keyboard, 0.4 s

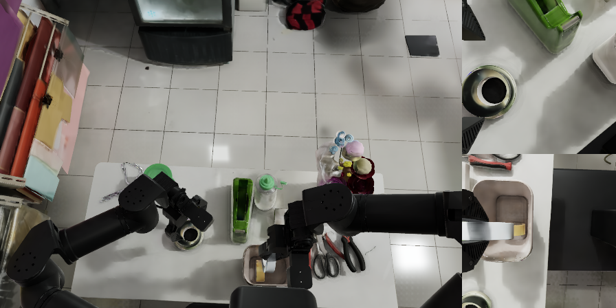R 94 1041 172, -14 99 -8, -99 -14 0, 24. L -142 1151 283, 12 99 -5, -64 4 -76, 95. Camera 1262, -1 91 41, 100 2 0

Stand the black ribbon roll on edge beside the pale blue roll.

R> d9 f1 s10 k3 e2 l6 x14 L> a17 f17 s3 i3 e1 j5 x1
